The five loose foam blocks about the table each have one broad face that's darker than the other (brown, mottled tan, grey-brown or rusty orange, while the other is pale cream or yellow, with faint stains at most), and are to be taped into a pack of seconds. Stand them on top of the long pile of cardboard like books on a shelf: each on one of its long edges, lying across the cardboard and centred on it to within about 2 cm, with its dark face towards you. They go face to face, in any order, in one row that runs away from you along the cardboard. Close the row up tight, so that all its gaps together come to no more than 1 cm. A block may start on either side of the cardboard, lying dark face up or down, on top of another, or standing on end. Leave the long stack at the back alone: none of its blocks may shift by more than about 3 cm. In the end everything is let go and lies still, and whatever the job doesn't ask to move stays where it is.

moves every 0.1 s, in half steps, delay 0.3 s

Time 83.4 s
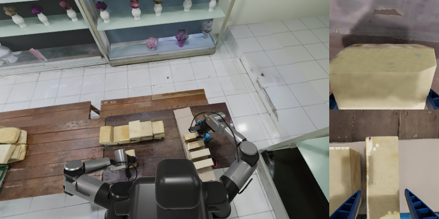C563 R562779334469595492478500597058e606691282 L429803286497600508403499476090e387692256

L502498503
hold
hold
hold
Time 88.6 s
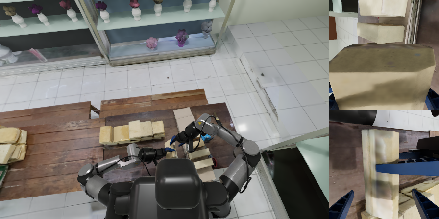C563 R517749304445577467419441497077e605687284 L512758294581558513445581482090e397719256

R488522489
R489520491498500501495
R489518491498500501495
R493512493500500500460e497498502
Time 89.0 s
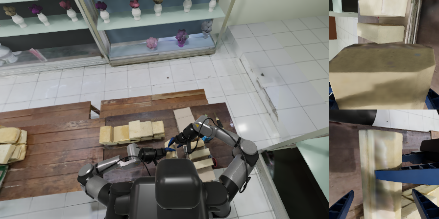C563 R514753303445577468419441497077e604689284 L512758294581558513445581482090e397719256

R495506496500500500460
R500502500500500500460
R498500501501500502460
R498500501501500502460 L499498498500500500514
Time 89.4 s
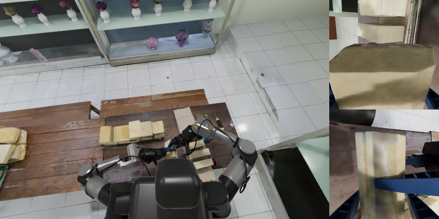C563 R513755301445577467419441497048e604690284 L512758294581558513445581482090e397719256

R498500501500500500460 L499498498500500500513
L499498498500500500510
hold
L492494498
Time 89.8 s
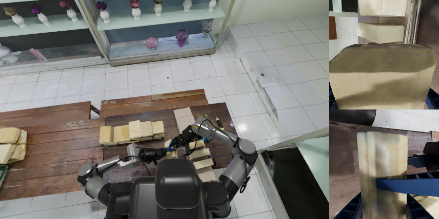C563 R512755302445577467420441497047e604690284 L512758294581558513445581482100e396718256

L484488498
L486490497
L487492499
L486490497
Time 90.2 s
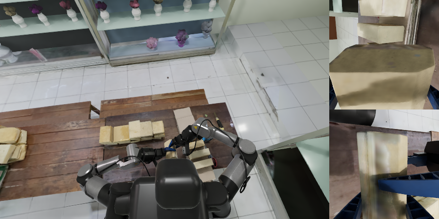C563 R512755302445577467419441497047e604690285 L510757294581558513445581482101e395717255

L486490497
L489492498
L489492498
L489492498
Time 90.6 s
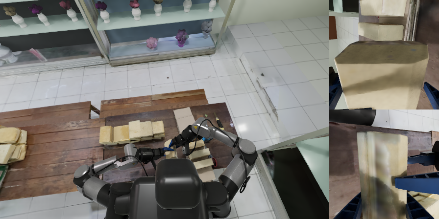C563 R513755302445577467419441497047e603690285 L508755293581558513445581482101e393714254

L492494498
L492494498
L492494498
L492494498
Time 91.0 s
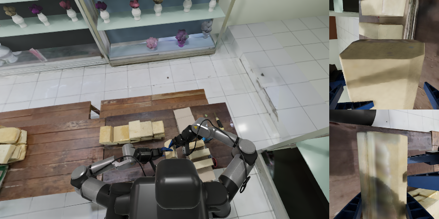C563 R513755302445577467419441497047e603690285 L506754293581558513445581482101e391711253

L494496499
L494496499
L492496498
L492494498
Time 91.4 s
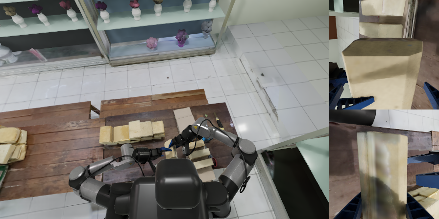C563 R513755302445577467419441497047e603690285 L505753293581558513445581482101e390709252

L492494498
L492494498
L492494498
L496496498
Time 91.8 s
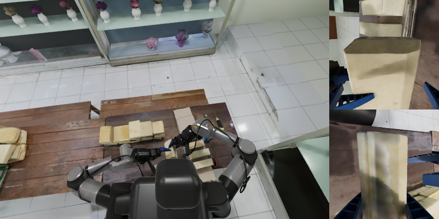C563 R513755302445577467419441497047e603690285 L503752293581557513445581482101e389707251

hold
hold
hold
hold
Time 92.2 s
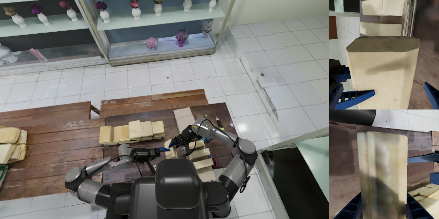C563 R513755302445577467419441497047e603690285 L502751292581558513445581482101e388706251

R500502507499502498490e498502501
R507510529498512494490e495504503
R517520558498524487490e490506507
R527528583497534481490e483510511
R536534601496544476490e478512514
R549536612494554473490e475514517
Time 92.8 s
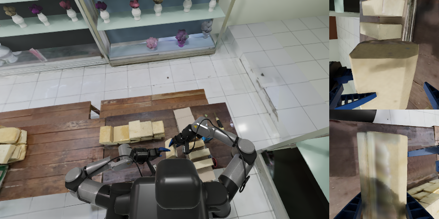C563 R515758308447579471416446506047e602691286 L502751292581558513445581482101e388706251

R560538614492560470490e471516517
R570540612490566471490e467516520
R578540602488568472490e468516517
R585540587488570472490e467516515
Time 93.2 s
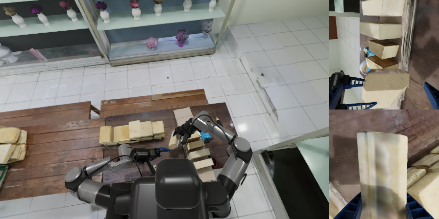C563 R526766330457589486416466541047e597694289 L502751292581558513445581482101e388706251

R583536570489568473490e468514514
R582534551489564476490e470514513
R574528535488556479490e472512512
R561524522491548482490e475510510
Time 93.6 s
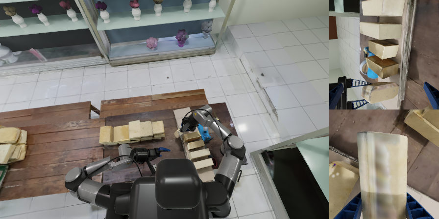C563 R544775348473596496443487581047e591697292 L502751292581558513445581482101e388706251

R543516514494536487490e483506507
R526508507496520493490e491504504
R509502503499506498490e496502501
hold
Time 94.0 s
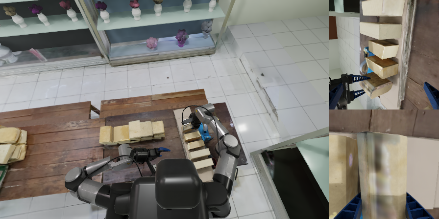C563 R557781353485599497475499597047e586699294 L502751292581558513445581482101e388706251

hold
hold
hold
hold
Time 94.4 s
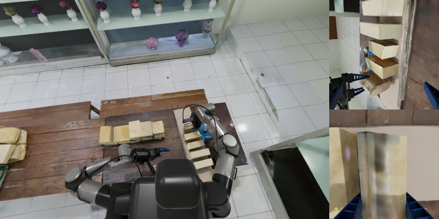C563 R559781354486599497477500597047e585700294 L502751292581558513445581482101e388706251

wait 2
R499510498
R499520498
R499526496
R501528494
R502518496499502498514
R501508497499502498512e499492503
R502502499500500500509e499490503
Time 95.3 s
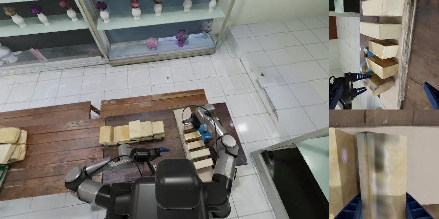C563 R558785354486599497477499597047e585700294 L502751292581558513445581482101e388706251

R506498501
hold
hold
R500488500
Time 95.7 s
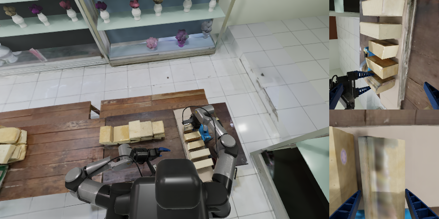C563 R559786353486599497478500597058e585700294 L502751292581558513445581482101e388706251

R502476499
R503480501
R502480503
R503474501
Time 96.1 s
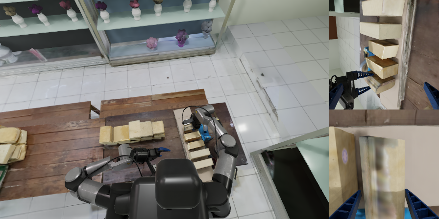C563 R559784353486599497477500597058e585699294 L502751292581558513445581482101e388706251

R502468503e508468504
R502468503e508466504
R509470503
R508470502
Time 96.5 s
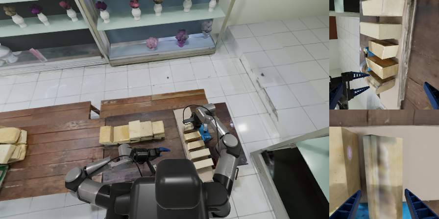C563 R558779353485599496477500597058e587696294 L502751292581558513445581482101e388706251

R504482499
R501492502
Re497490502
Re497490502
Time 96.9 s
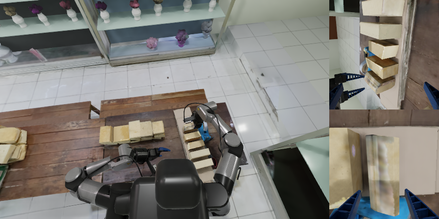C563 R560774354486599497477500597058e588692294 L502751292581558513445581482101e388706251

R506500501
hold
hold
hold
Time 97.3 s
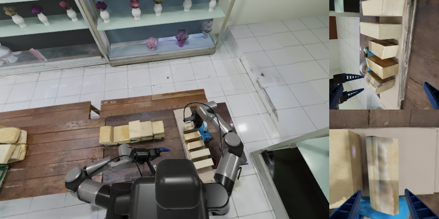C563 R559774354486599497477500597058e588691294 L502751292581558513445581482101e388706251

hold
hold
hold
hold
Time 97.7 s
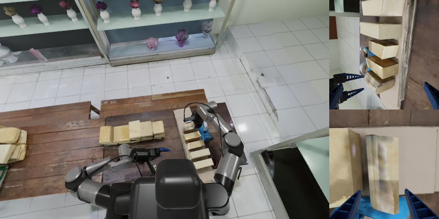C563 R560774353486599497477500597058e588691294 L502751292581558513445581482101e388706251

R504500499e502498499
R515498497500506500500e511496495
R530498492500510500500e527492487
R545500484501514502500e543486478
R559502473501520502500e557482467
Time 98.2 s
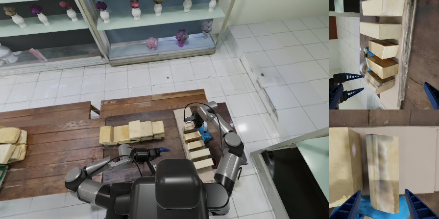C563 R561774353486599497479500598058e591690293 L502751292581558513445581482101e388706251

R570502460500524500500e566478458
R577502446497528502500e571472448
R579504430495532503500e571468438
R579504413493536504500e572462425
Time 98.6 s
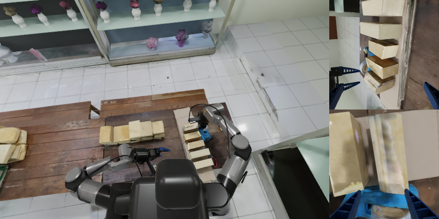C563 R571773349484599501492498600058e600686287 L502751292581558513445581482101e388706251

R574504395490540507500e570456414
R567502381488544508500e562452406
R555498369487548509500e555450398
R542496361483552511500e542448394
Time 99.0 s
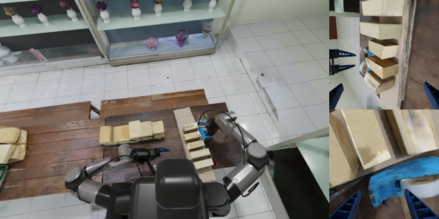C563 R586773333480598502519502598058e614678272 L502751292581558513445581482101e388706251

R525492358483554514500e530446391
R509486359484554516500e517446390
R495480366484556516500e507446392
R482478377484556516500e496448397
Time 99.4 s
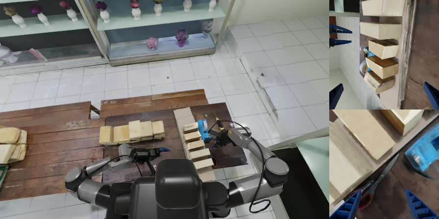C563 R594771306471596501553515583058e623668251 L502751292581558513445581482101e388706251

R472474394487554516500e486454404
R464472411488552515500e480458412
R463474426490546514500e476464425
R463476441492540513500e476470439
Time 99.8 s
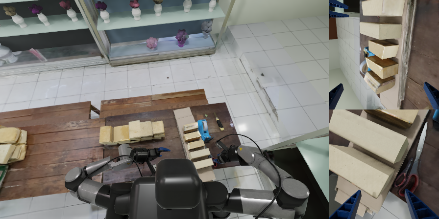C563 R591766282461592506579530554058e623658231 L502751292581558513445581482101e388706251

R467480457492534510500e478476452
R474486469493524507500e482484466
R486492483496514505500e489490481
R494496492499506503500e494496492
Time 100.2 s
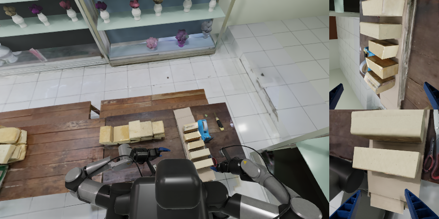C563 R583761270456589513588540526058e619651217 L502751292581558513445581482101e388706251

R498500497
hold
hold
hold
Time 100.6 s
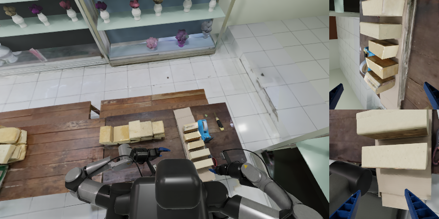C563 R581760268454588515588542521058e618650214 L502751292581558513445581482101e388706251

R496512498
R493524497
R495518496
R498518497
R497526499e507498536
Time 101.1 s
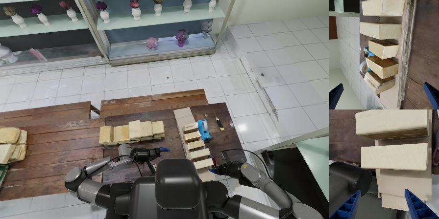C563 R581762268454588515588542521058e618650216 L502751292581558513445581482101e388706251

R496530498e509500542
R497530492
R498522497
R498522497
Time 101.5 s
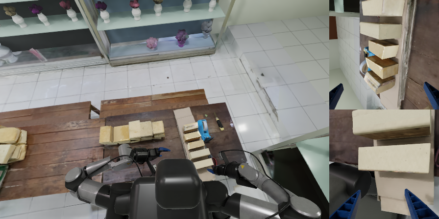C563 R580767268454588515588543520058e620651220 L502751292581558513445581482101e388706251

R497526499
R496530498
R496530498e507512536
R498522497e504508531
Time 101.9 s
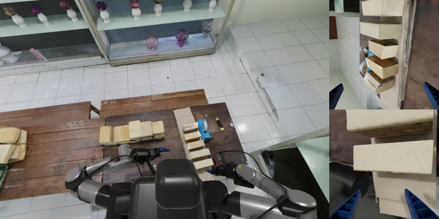C563 R579772268454588515588543521058e622653226 L502751292581558513445581482101e388706251

R498524494497500499505
R497526499499500498505
R496528501
R496528501
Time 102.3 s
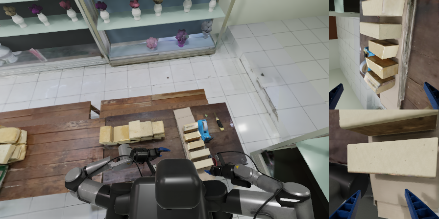C563 R578778267454588514588543520060e623656232 L502751292581558513445581482101e388706251

R499522498
R498522497
R496528498
R496530498
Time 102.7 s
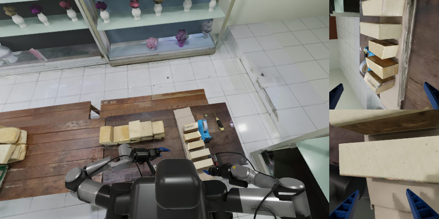C563 R577783267455588515588542520062e625660235 L502751292581558513445581482101e388706251

R496530498
R499522498
R497522499
R496526505
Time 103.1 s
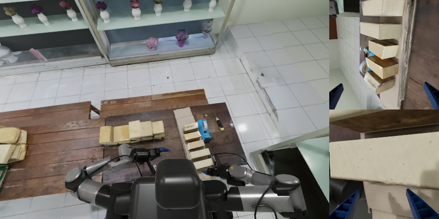C563 R576788267455588515588542520062e626664238 L502751292581558513445581482101e388706251

R493528504
R497522502
R496512515
R496506527
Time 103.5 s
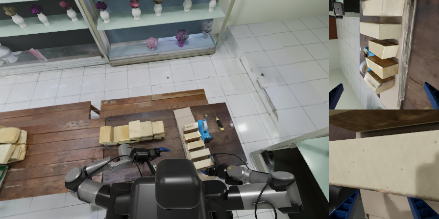C563 R575792268455588514588542520062e626669241 L502751292581558513445581482101e388706251

R493502533
R496502522
R496500522
R496500527
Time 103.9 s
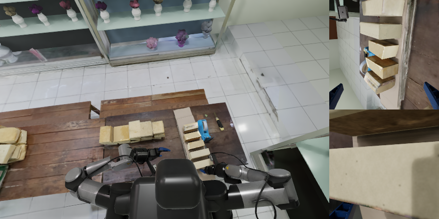C563 R573794271454588514588543519062e626671244 L502751292581558513445581482101e388706251

R495500532e502512503
R495500525e502512499
R497502521
R497502524
